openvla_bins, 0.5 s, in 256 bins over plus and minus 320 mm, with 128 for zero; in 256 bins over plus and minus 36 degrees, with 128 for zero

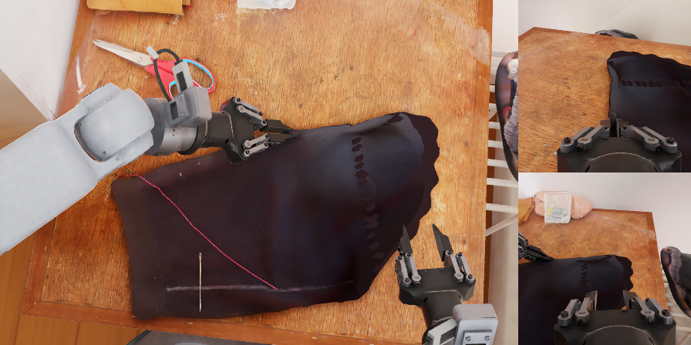R 214 79 1025, -4 -63 77, 100 -6 1, 39. L 46 -58 1144, 78 1 63, 17 96 -23, 10. Camera 1118, 0 -23 -97

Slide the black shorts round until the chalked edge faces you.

128 128 128 128 128 128 114 131 132 127 129 138 171 0
